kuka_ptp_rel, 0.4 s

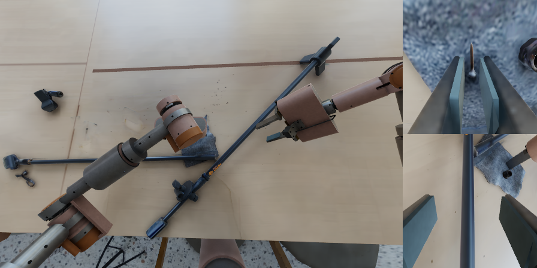R joints 143 -77 -118 -59 77 100 -120, 479 -122 117, -20 68 -70, 59 66 47, 50. L joints -123 -95 146 -78 -25 101 -57, 486 130 14, 0 0 -100, 0 -100 0, 11. Camera 354 51 613, 23 4 -97, 1 -100 -4

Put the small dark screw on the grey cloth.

R: GRIP(49.4)
L: PTP_REL {A1 -0.50, A2 0.08, A3 -0.04, A4 -1.04, A5 -0.55, A6 1.07, A7 -0.30}
L: GRIP(18.0)
